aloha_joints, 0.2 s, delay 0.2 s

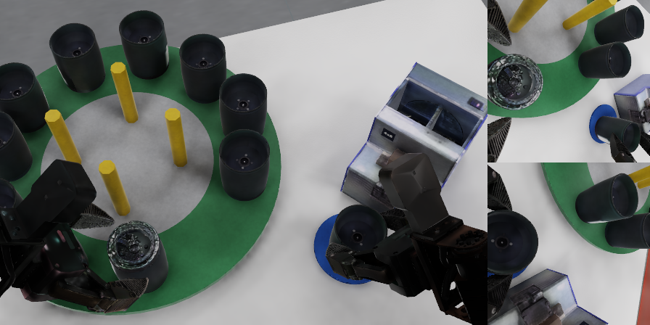R joints -4 -49 18 -127 -71 57 -31, 425 -192 67, 59 24 -77, 38 -93 0, 69. L joints -37 54 -47 -119 34 54 -31, 436 101 99, 24 -59 -77, -93 -38 0, 87. Camera 122 13 838, 49 -9 -87, -17 -98 0
[-0.647, 0.935, -0.819, -2.080, 0.598, 0.949, -0.541, 0.92, -0.068, -0.858, 0.309, -2.210, -1.236, 0.993, -0.539, 0.73]

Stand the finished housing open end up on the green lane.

[-0.649, 0.903, -0.841, -2.053, 0.580, 0.941, -0.533, 0.92, -0.224, -0.929, 0.328, -2.243, -1.257, 1.109, -0.356, 0.49]
